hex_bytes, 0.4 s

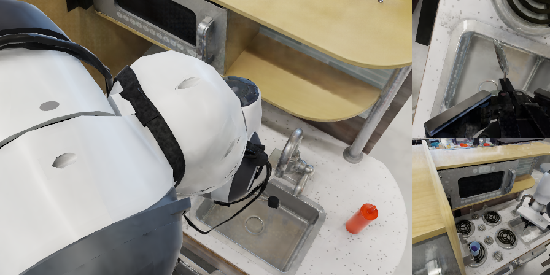R 45 856 377, 0 100 -1, 24 1 97, 2. Camera 911, 0 86 51, 100 0 0

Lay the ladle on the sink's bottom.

73C7DDA12800800800FF2
